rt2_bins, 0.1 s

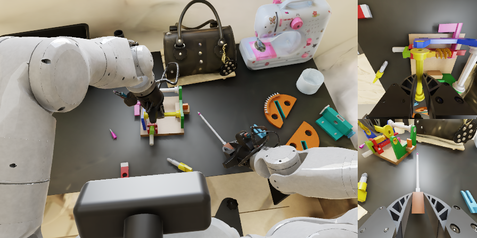R 360 -220 42, 61 35 -71, 50 -87 0, 24. L 471 -8 97, -1 -26 -97, 100 -1 0, 14. Camera 0 -27 856, 51 -4 -86, -7 -100 0

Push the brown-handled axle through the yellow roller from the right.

0 128 128 128 128 128 128 255 128 128 127 128 128 128 255
